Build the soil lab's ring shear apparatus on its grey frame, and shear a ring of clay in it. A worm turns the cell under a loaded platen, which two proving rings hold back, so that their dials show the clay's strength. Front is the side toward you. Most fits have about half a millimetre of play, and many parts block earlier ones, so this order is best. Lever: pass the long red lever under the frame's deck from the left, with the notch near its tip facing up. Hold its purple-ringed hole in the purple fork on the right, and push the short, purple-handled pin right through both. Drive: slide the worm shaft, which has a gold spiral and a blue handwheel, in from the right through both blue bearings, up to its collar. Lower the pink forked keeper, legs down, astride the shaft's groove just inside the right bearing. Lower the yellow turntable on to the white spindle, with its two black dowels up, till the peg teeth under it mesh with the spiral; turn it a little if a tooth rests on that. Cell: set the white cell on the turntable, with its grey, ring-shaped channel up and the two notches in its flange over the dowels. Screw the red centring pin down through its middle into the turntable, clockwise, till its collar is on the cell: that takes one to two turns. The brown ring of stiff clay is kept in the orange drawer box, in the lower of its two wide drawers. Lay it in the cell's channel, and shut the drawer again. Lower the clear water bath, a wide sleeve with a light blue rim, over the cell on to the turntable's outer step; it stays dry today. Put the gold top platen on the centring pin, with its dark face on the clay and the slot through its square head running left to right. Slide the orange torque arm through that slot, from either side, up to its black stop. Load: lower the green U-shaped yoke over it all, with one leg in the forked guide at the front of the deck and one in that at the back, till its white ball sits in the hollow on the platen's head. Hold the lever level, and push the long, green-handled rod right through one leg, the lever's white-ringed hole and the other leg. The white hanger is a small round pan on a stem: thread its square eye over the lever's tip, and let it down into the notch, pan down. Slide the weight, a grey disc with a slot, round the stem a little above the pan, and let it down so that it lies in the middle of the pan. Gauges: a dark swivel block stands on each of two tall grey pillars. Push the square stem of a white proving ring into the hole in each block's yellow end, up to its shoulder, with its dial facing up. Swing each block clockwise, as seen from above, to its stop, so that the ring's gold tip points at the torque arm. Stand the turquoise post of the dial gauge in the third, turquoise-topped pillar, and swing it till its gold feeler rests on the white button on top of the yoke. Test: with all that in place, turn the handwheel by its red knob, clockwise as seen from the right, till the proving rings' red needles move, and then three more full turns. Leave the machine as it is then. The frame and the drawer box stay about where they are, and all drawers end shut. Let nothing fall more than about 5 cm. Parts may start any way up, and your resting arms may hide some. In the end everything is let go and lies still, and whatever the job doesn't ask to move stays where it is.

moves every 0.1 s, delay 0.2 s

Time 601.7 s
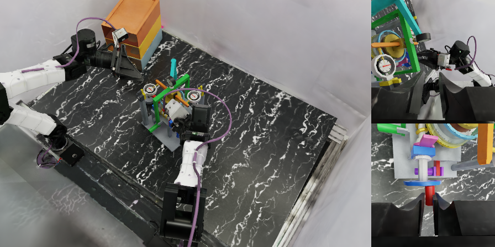C558 R504745396469568567568467565015 L467704424599512494509408461026

R488502491496498507500
R488502491496498507500
R488502491496498507500
R489502491496498506500
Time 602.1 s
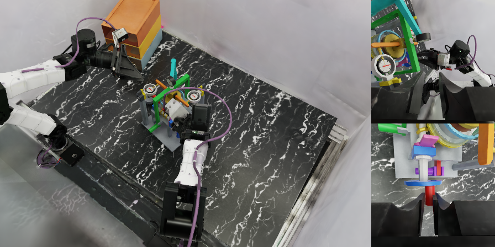C558 R504745396468568566568468566015 L467704424599512494509408461026

R490502492496498505500
R492501494497499504500
R494501495498499503500
R496501497
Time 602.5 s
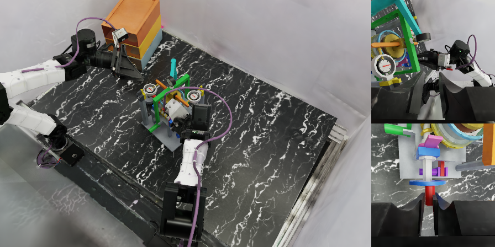C558 R502745395466569564569472567015 L467704424599512494509408461026

R497501498
R498501499
hold
hold
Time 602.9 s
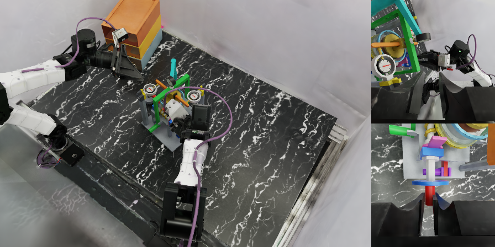C558 R502745394464569563569475568015 L467704424599512494509408461026

hold
R496500498
R493499497501499501500
R496498499
R498497501
R501497503
R503496506
R506496508
R506497511
R508498513
R510499515
